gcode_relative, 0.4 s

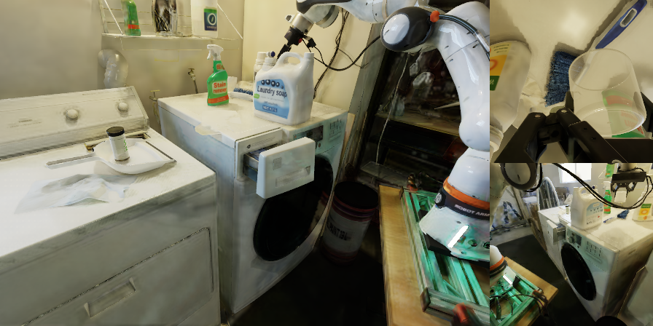R 705 -441 186, 46 11 -88, -20 98 2, 63. Camera 332 720 312, 35 -80 -48, -91 -42 4

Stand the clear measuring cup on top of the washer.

G91 G1 X1.7 Y-8.8 Z-46.3 A-0.2 B-0.1 C0.8 S22.4
